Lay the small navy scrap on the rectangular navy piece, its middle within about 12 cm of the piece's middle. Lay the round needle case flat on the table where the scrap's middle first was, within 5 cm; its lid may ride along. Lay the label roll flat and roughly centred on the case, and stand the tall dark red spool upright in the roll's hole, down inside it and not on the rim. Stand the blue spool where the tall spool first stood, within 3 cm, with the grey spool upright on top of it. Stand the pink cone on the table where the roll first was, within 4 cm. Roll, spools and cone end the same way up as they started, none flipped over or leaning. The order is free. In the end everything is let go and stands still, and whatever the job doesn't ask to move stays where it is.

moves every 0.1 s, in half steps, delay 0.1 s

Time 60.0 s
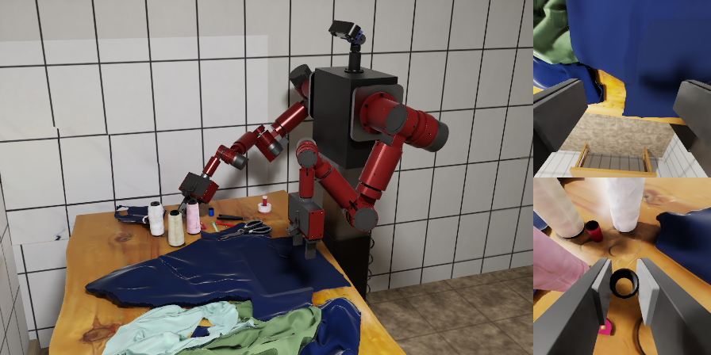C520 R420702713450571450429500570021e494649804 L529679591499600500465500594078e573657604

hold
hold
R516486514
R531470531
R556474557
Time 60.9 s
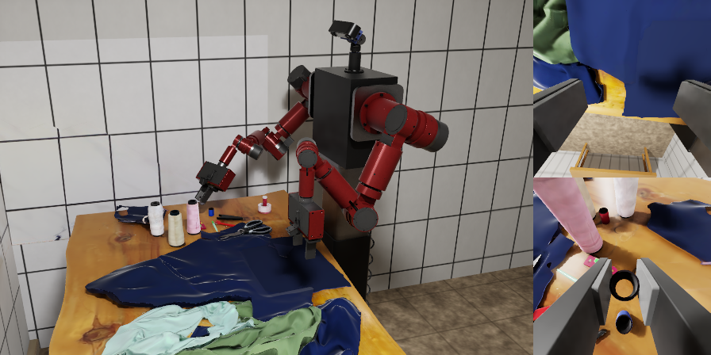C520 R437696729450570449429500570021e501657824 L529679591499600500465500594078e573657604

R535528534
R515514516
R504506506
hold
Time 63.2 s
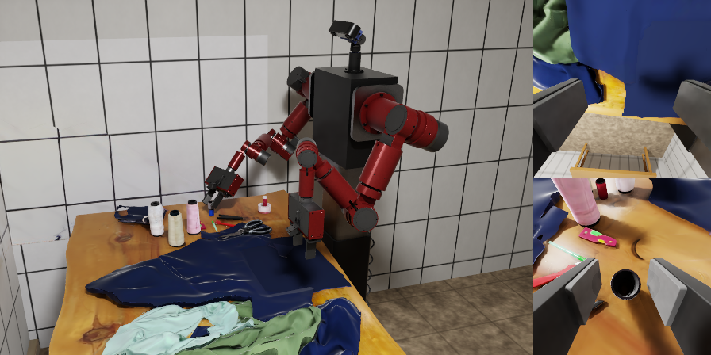C520 R443703735450571450430500571043e507661832 L529679591499600500465500594078e573657604

R517448519
R532440535
R539452540
R539464540
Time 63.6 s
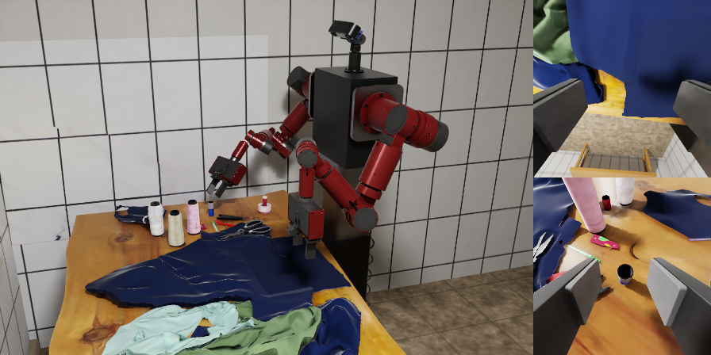C520 R448692740450571450430500571043e507660836 L529679591499600500465500594078e573657604

R529478532
R520486522
R509492512
R501498503
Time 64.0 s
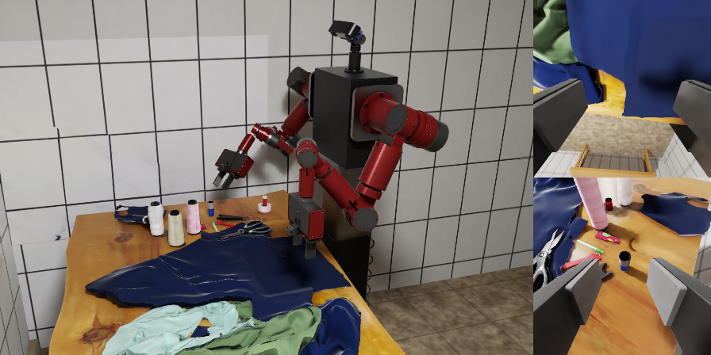C520 R454688745450571450429500571043e510660841 L529679591499600500465500594078e573657604

Re508506496
Re508506496
hold
hold
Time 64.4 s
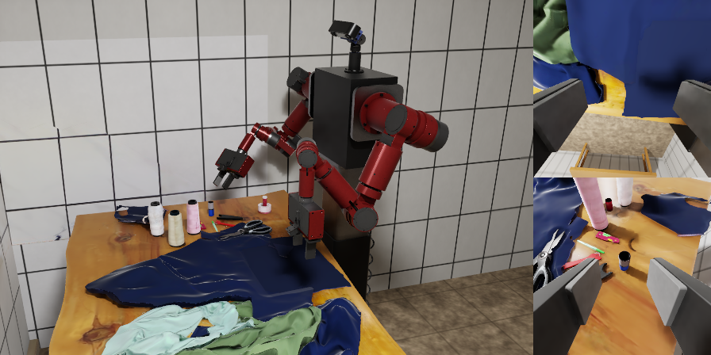C520 R454687745450571450430500571043e510661841 L529679591499600500465500594078e573657604

hold
hold
hold
hold
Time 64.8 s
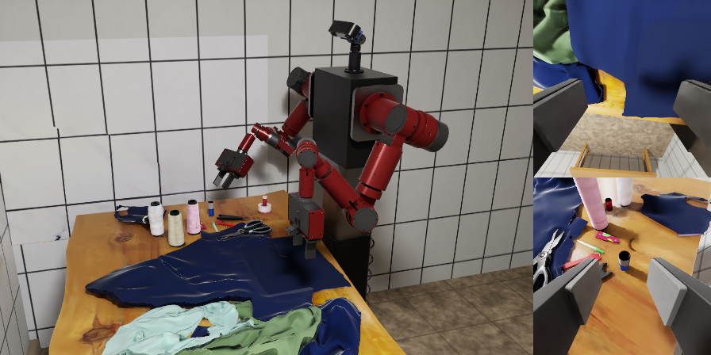C520 R454687745450571450430500571043e510661841 L529679591499600500465500594078e573657604

hold
hold
hold
hold
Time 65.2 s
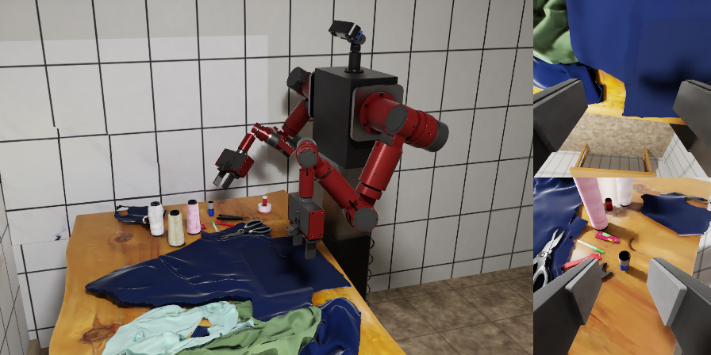C520 R454687745450571450430500571043e510661841 L529679591499600500465500594078e573657604

hold
hold
hold
hold
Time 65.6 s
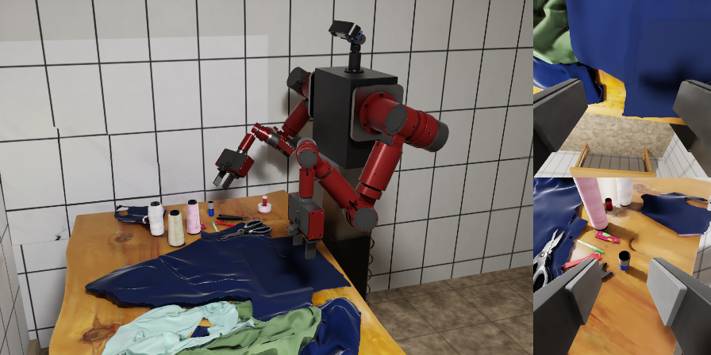C520 R454687745450571450430500571043e510661841 L529679591499600500465500594078e573657604

done
